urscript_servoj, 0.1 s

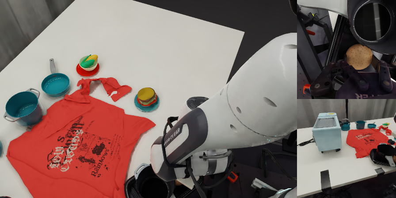R joints 15 10 -21 -161 61 164 47, 322 -61 15, 3 17 -98, 93 -36 -3, 62. Camera 341 237 847, 15 -56 -82, -96 -27 0
servoj([0.2688, 0.1678, -0.3608, -2.8155, 1.0610, 2.8688, 0.8184])
rq_move(76)

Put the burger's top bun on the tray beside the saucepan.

servoj([0.2674, 0.1717, -0.3435, -2.8230, 1.1194, 2.9121, 0.7622])
rq_move(169)
